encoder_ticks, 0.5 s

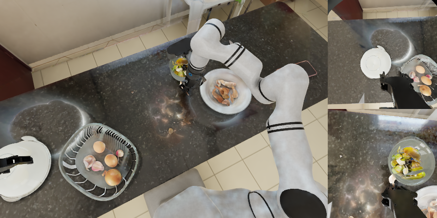R joints 76 71 -119 -50 -98 -99 200, 442 -227 11, 7 1 -100, 14 -99 0, 11. L joints -76 -41 127 42 83 111 -178, 376 403 143, 8 4 -100, -3 -100 -4, 61. Camera 180 11 645, 32 -15 -93, -43 -90 0
2911,2861,689,1478,937,924,4325,11,1181,1580,3494,2529,2992,3316,20,61

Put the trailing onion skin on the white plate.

2866,2816,714,1295,970,890,4455,8,1181,1580,3494,2529,2992,3316,20,62
